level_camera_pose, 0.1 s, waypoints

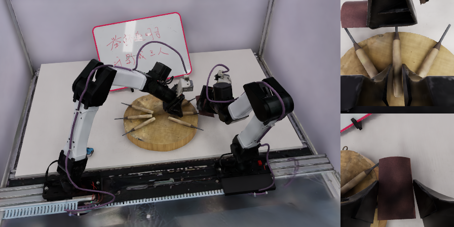R 149 973 1078, -22 40 89, 94 32 9, 66. L 43 977 1030, 77 64 4, 7 -2 -100, 15. Camera 1041, 0 69 72, 100 0 0
R537743520478540589594532509066 L511744507577564504507498400015

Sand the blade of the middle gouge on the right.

R537746516476539589594532511046 L508750504572570500508493401000
